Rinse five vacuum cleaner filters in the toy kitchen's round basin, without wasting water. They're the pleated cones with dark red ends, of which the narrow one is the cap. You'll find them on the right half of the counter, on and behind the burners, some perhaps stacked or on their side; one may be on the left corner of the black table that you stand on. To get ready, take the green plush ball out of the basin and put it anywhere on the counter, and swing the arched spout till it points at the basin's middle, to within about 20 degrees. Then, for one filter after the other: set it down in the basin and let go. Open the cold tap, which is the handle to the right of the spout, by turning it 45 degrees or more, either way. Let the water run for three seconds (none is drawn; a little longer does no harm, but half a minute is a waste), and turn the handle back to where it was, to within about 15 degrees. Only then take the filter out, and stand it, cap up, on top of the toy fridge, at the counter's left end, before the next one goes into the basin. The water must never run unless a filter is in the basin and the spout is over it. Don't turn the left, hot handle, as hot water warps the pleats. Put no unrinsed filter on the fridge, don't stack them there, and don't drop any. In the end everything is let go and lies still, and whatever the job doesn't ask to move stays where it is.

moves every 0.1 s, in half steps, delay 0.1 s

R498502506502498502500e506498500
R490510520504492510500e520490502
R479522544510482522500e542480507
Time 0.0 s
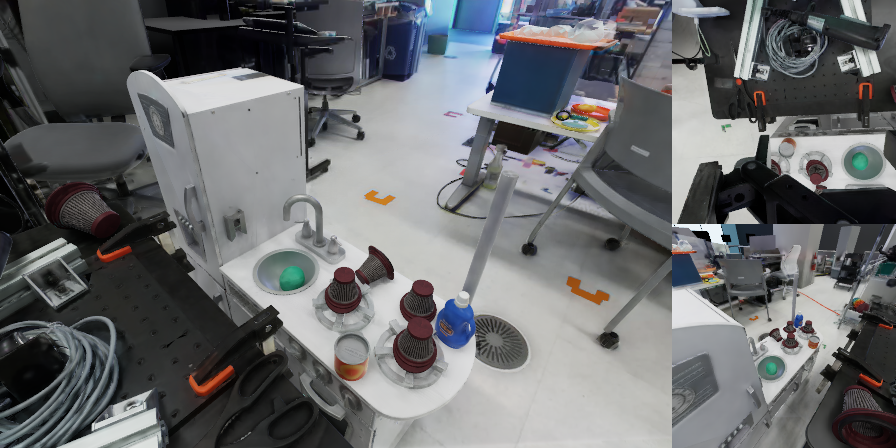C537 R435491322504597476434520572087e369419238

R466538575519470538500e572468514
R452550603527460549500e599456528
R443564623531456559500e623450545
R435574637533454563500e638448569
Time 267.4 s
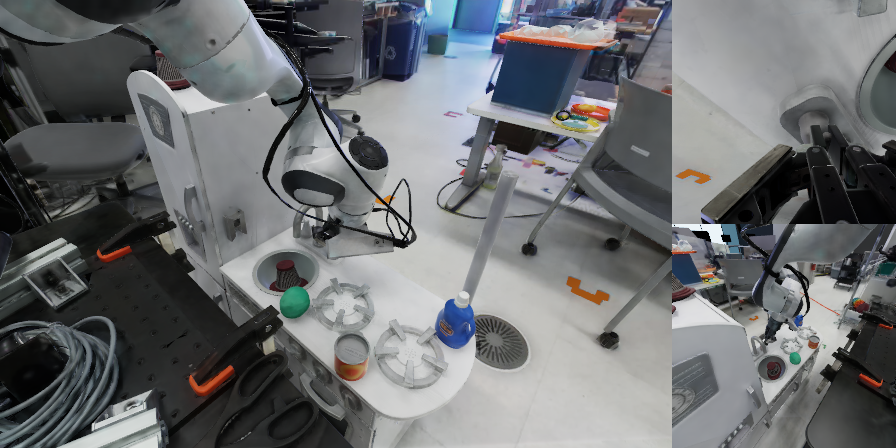C537 R503640411486590541404498472009e444502333

R510502508514440478491
R510502510514440478491
R508502508512448482491
R506502508512456486491
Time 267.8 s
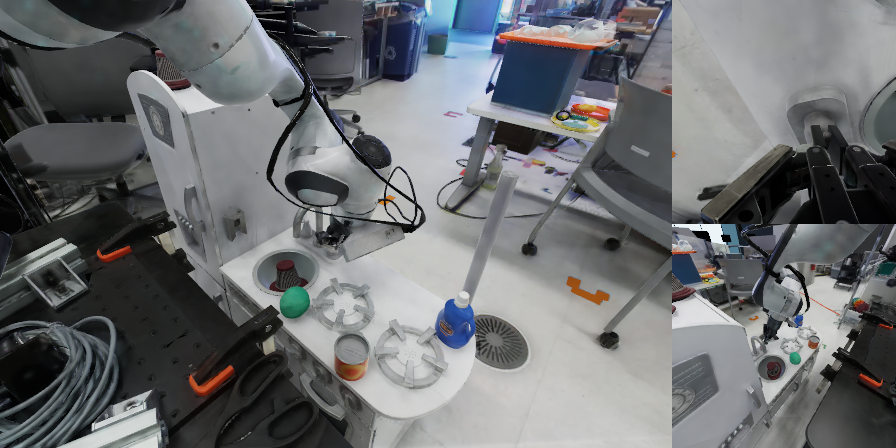C537 R505639412486590541415510449009e444503333

R504502508510468492491
R502502506508478496491
R500502506506484500491
R500502506506486500491
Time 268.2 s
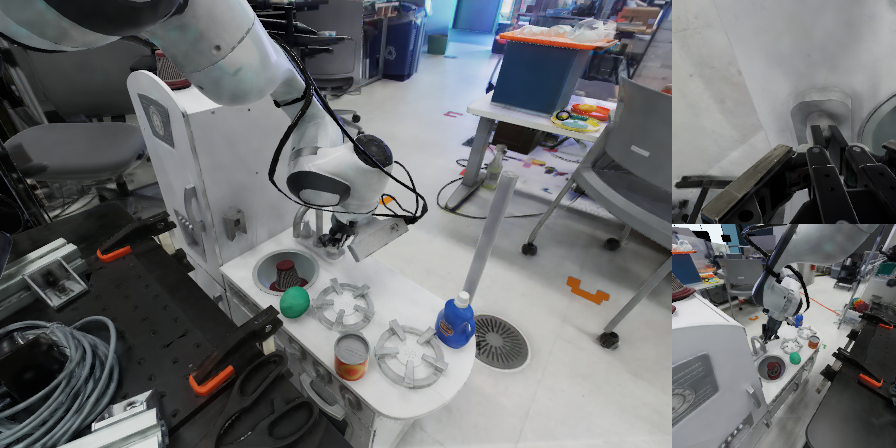C537 R505639412487590541421516440009e445504332

R500502506506488502491
R500502504506488502491e516510486
R500502504506490502491
R500502504506490502491
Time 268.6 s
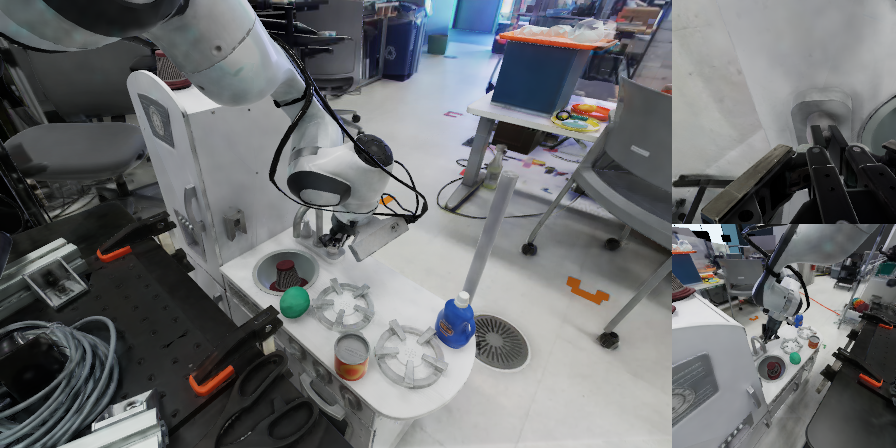C537 R505639412486590541422516439009e445504332

R500502504504492502491
R500502504504492502491
R500502504504492500491
R500502504504492502491
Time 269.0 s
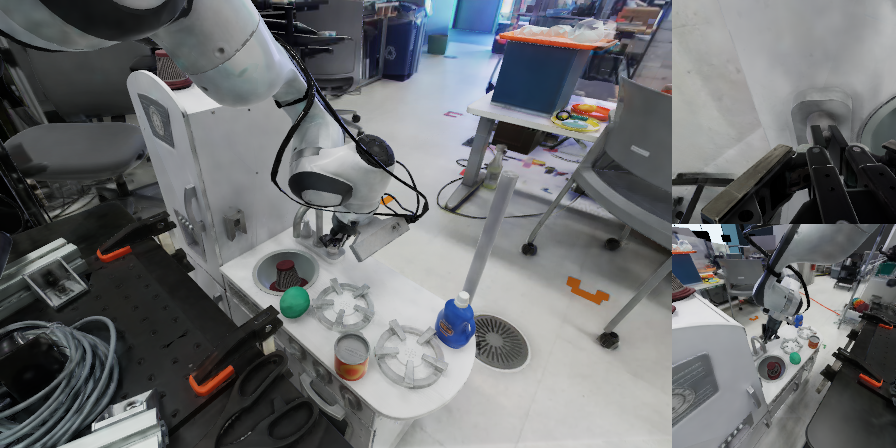C537 R505639412486590541423516438009e446504332

R500502504504492502522
R500502504504494502522
R500502504504494502521
R500502504504494502518
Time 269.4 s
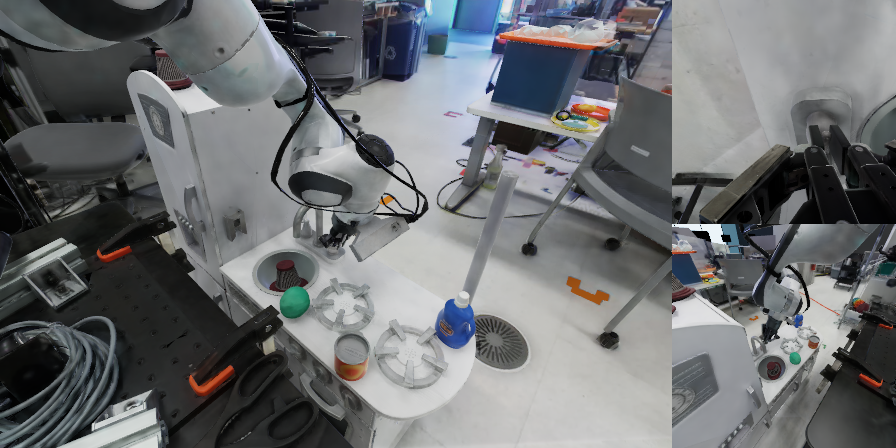C537 R505639413485590541423516438016e446504332

R506502502504496500509
R510502500
R512502502
R508502504
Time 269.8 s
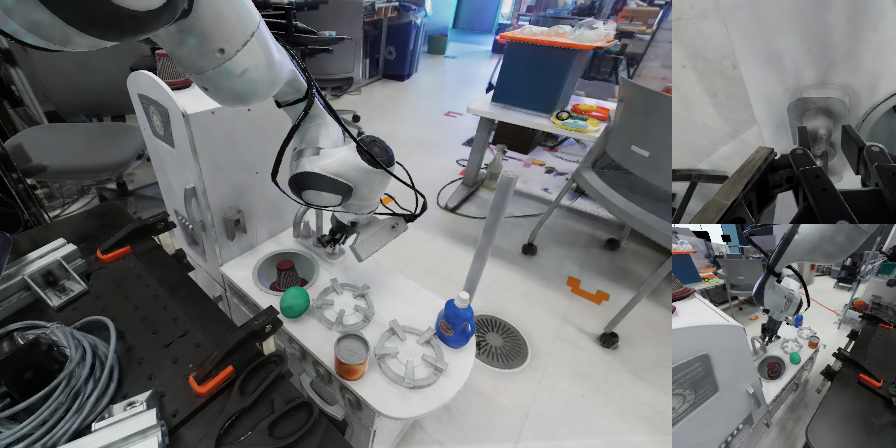C537 R504640412484590541425516436030e446504331

R506502506
R502504506
R500504504
R498504504
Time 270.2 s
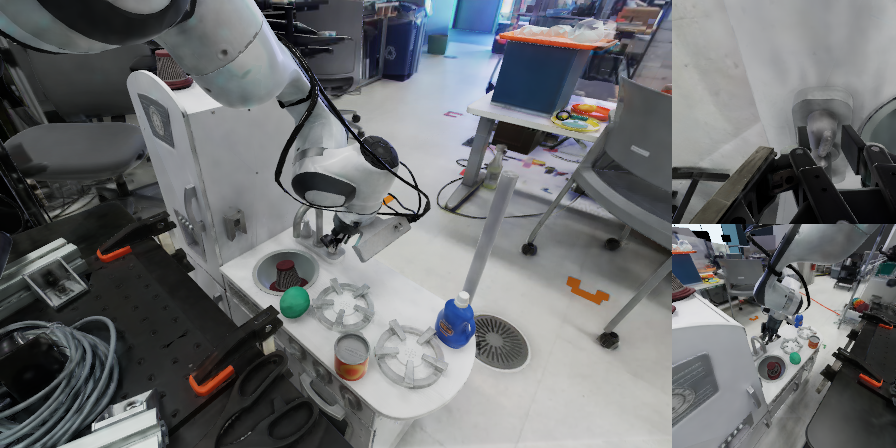C537 R505639413484589542425516436030e447505331

R502482492500506502500
R506460480500510502500
R489450454498516504500
R470442431496520506500
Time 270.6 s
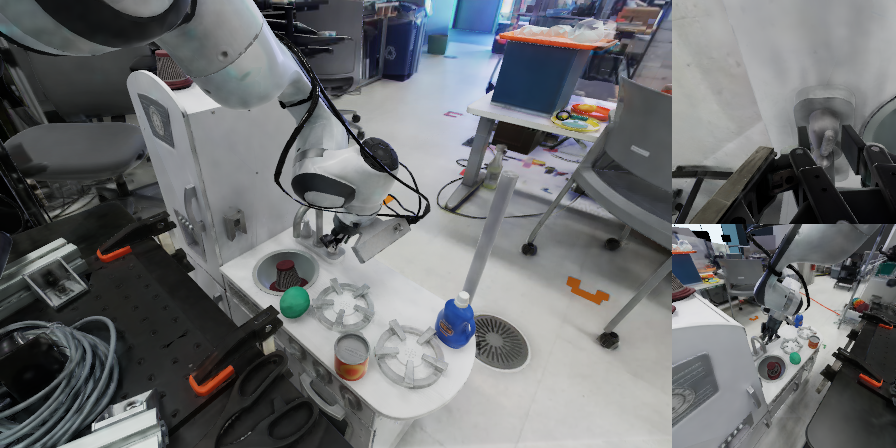C537 R506639413484589544423516438030e447504331

R458444421494522506500
R432454417492522506540
R414466418490522506540
R404474420490522504540
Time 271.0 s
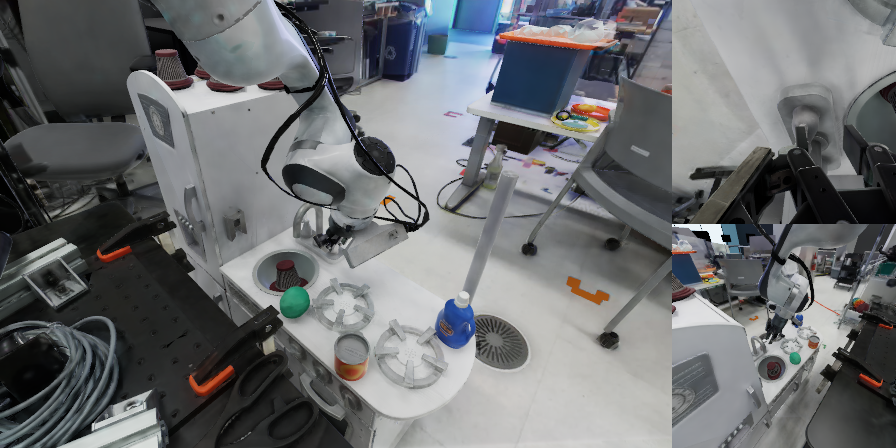C537 R502635406485588546416514447038e448493332

R396484430488520504531
R393490440488520504522
R397494450490520504514
R411502462490520504505
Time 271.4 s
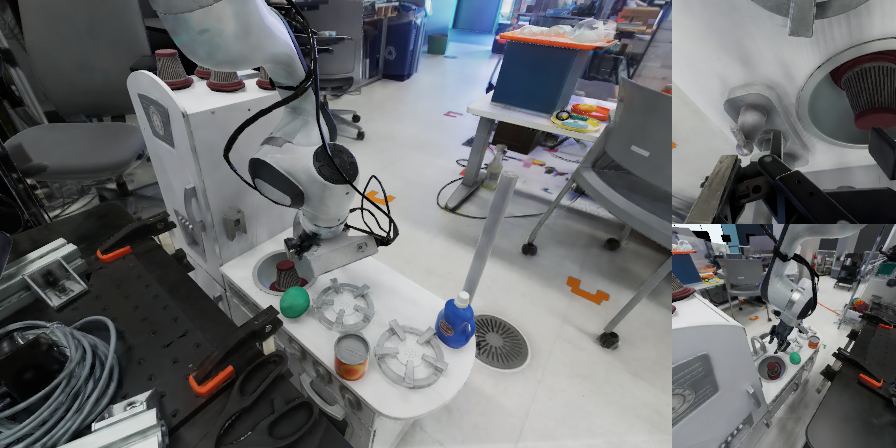C537 R488636401487588546410510457071e447486333

R429508470490516502500
R447510475490514500500
R462510479490512500500
R470512479490510498500
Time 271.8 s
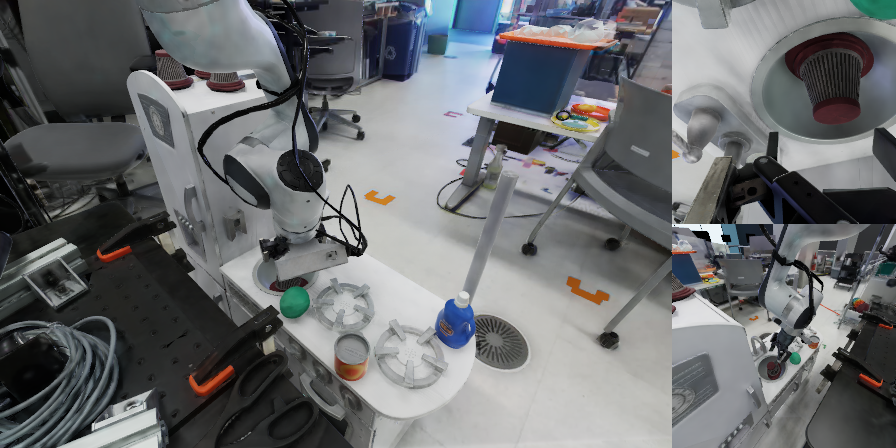C537 R477638401488588546407506464074e446485334

R479510476490508496500e480494512
R488512478490506496500e478500514
R494512482490504494500
R498516484490504494500
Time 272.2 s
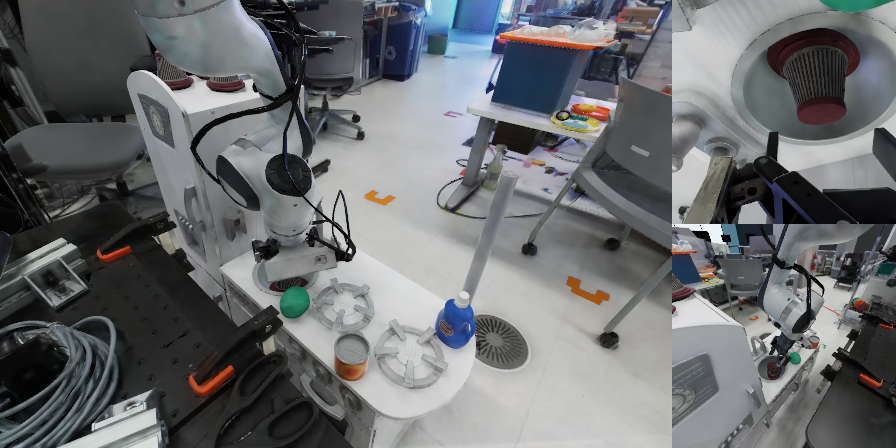C537 R474640401488588546405504468074e445486334

R500518488490506494500
R502520488490508494500
R504520488490508494500
R506514486490506494500
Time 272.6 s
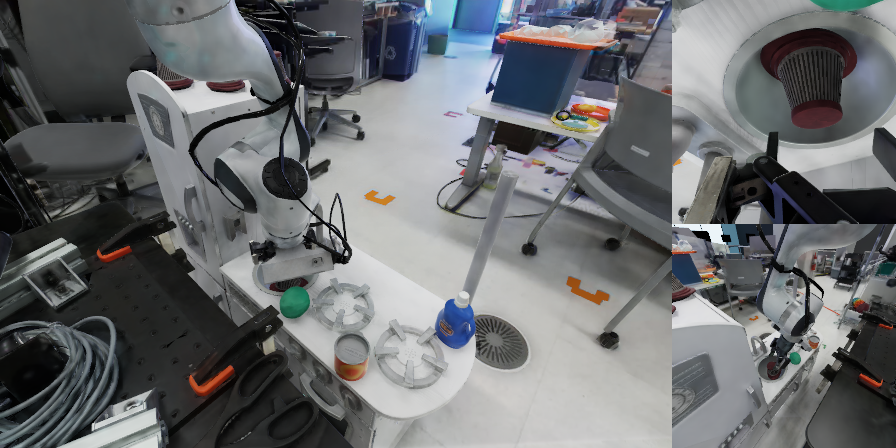C537 R472642401488588546405503469074e444487335

R508510486490506494500
R508506484490506494500
R508502484490506494500
R508502484490504494500
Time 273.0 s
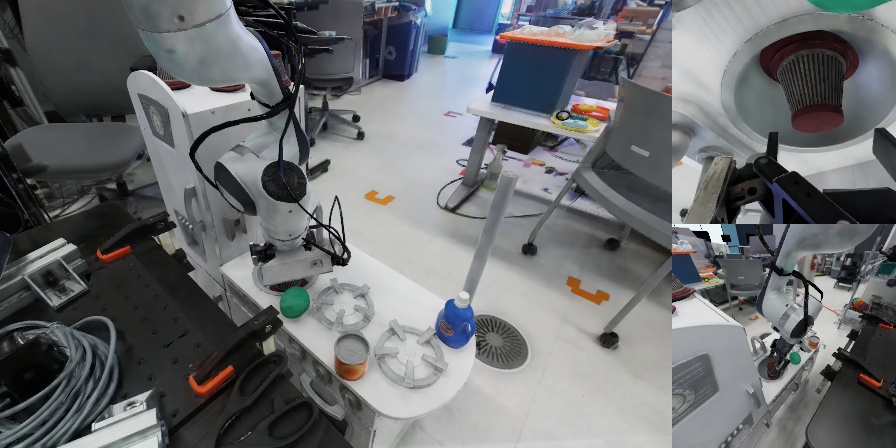C537 R472643402488588546405503469074e443489335

R506502482490504494500
R504502486492504496500
R500500488494502498500
R500500492
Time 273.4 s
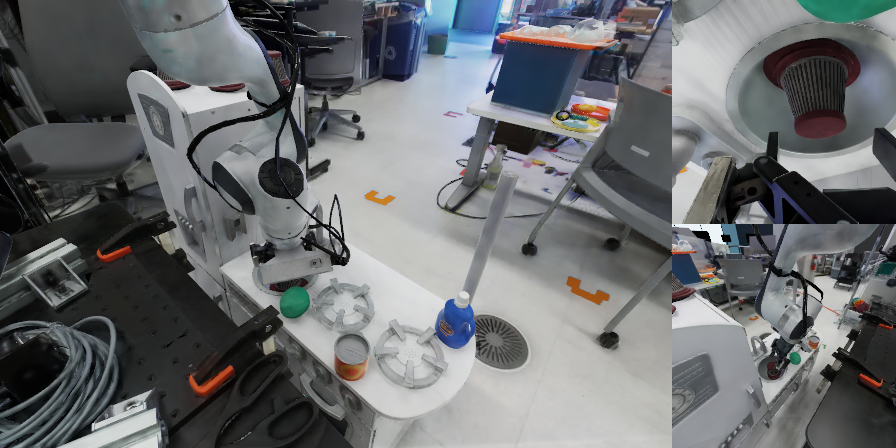C537 R473644400491589544404504471074e442489336

R500498492
R500498494
R498498494
R498498496
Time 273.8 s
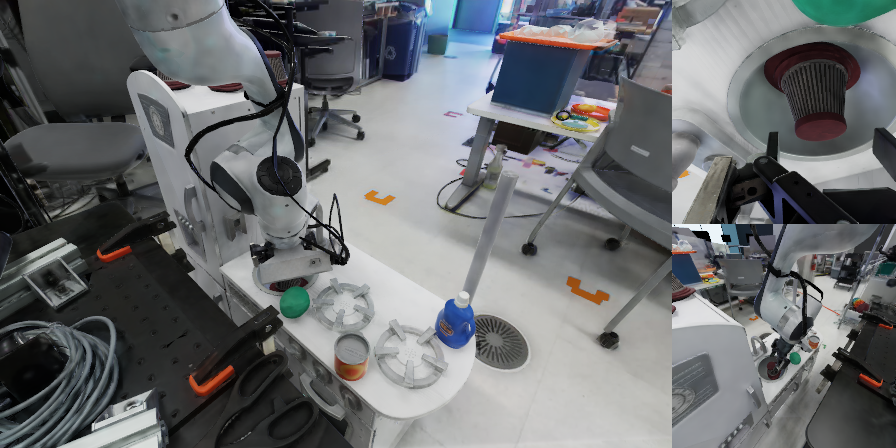C537 R474644400492590543404505471074e441489336

R498496498
R498496500
R498496500
R498496500
R498496500
R498496500
R500494502
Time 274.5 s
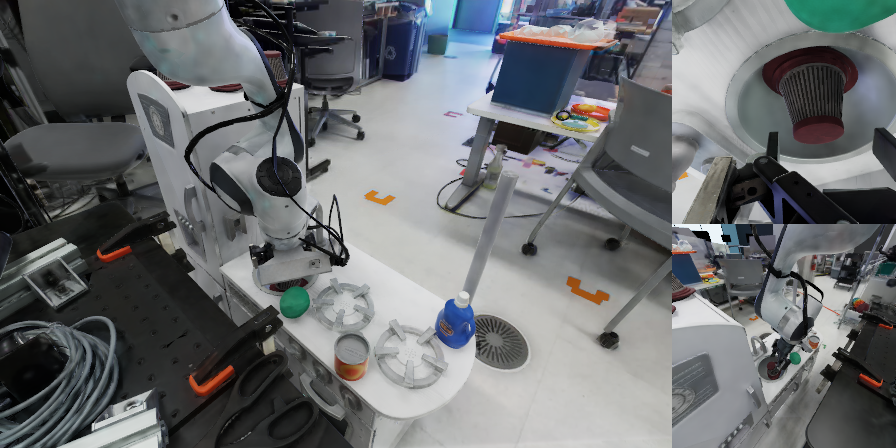C537 R473644399491590542404504471074e441489336

R500494502
R498496502
R496498502
R496500502
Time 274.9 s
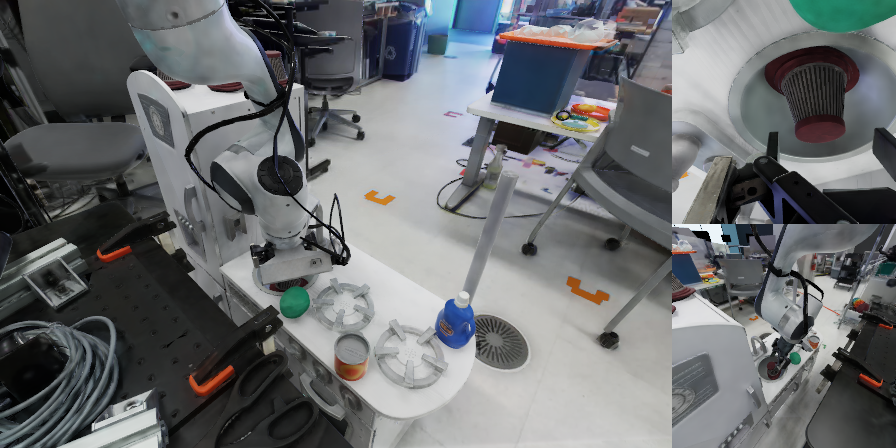C537 R474644399491590542404505471074e442488336

R496500502
hold
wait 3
R498522510
R496542520
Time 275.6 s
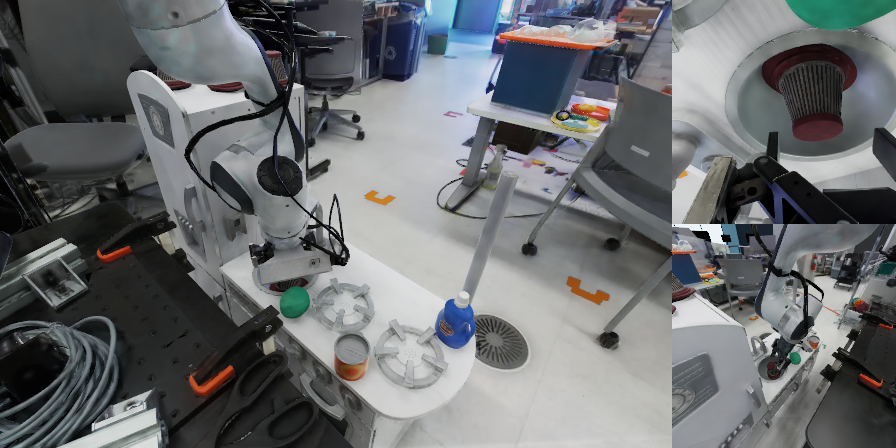C537 R473644399491590543404504471074e442489336

R495562530
R497578540
R499572534500500494487
R503562526500500494487
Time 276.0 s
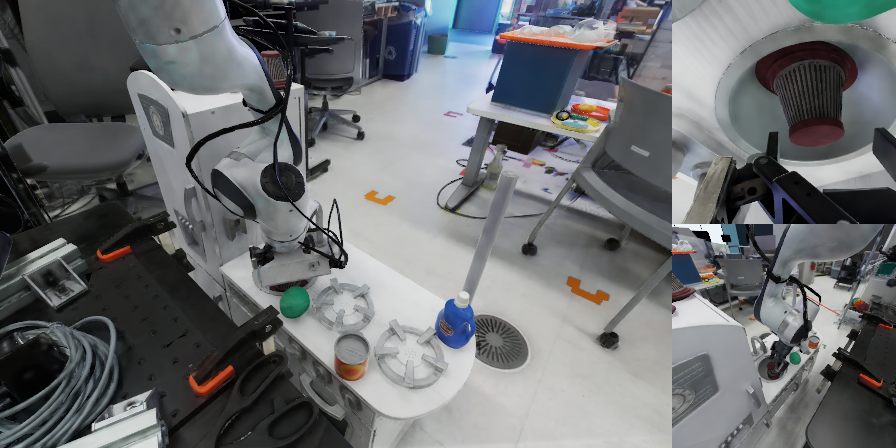C537 R472648402489590543405502470072e441493336

R506542518500502492490
R512524514500502492500
R512516510498502494460
R512510508498502494460
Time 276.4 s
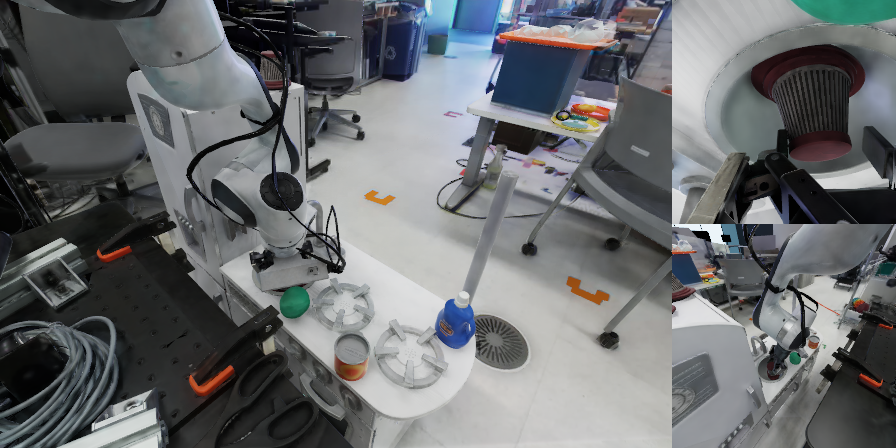C537 R471652404489589544405502470059e440498336

R510508506498502494460
R506508502498502494460
R504506500498502494460
R504502502498502494460
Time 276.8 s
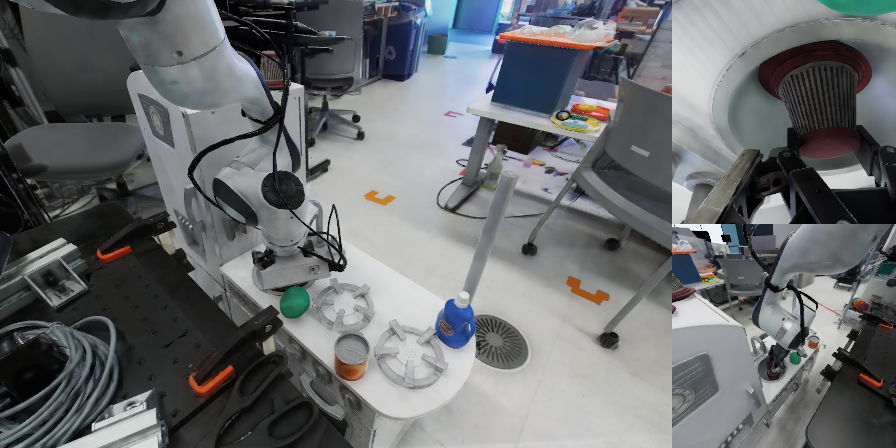C537 R472651404489589544405503470046e440498336

R504494502498500494460
R504488502498500494490
R506466494
R506442484500502496490
R507404468
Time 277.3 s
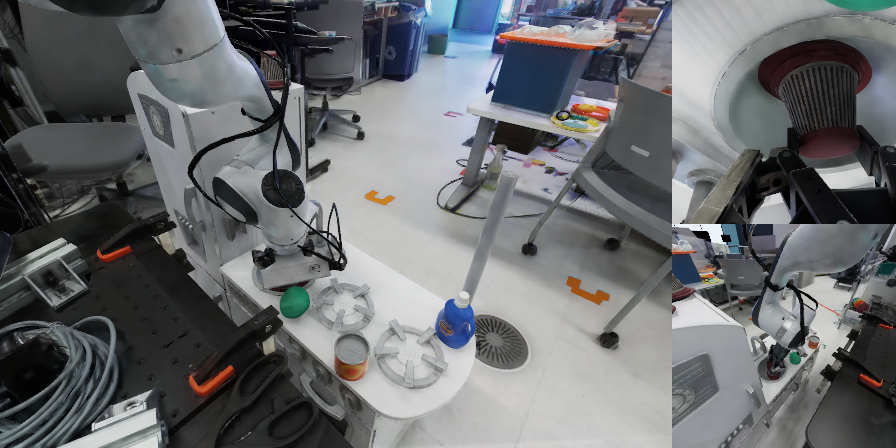C537 R472650404489589544405503470046e441496336

R509372454504500498490e508358492
R507348442e506332482
R499336434506500500490
R491326442506498502490
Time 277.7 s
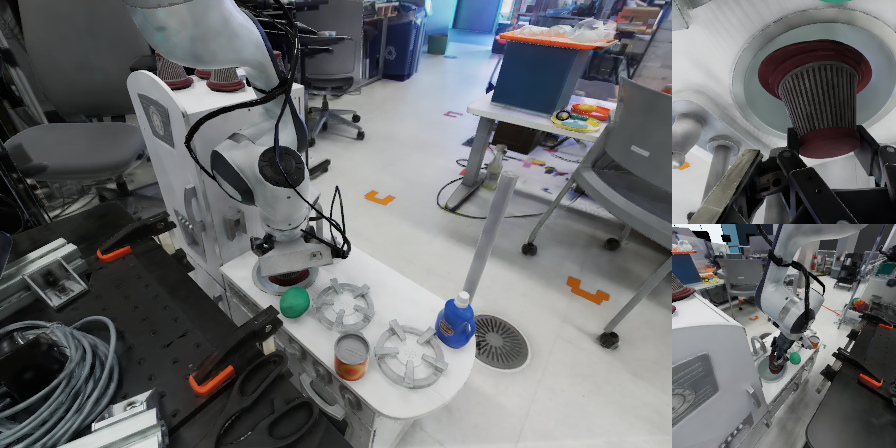C537 R474636400490589545404504472046e442481335

R485322454508498502490
R481320476508498502490e459334457
R480322494508498502490e447346455
R478324508508498502490
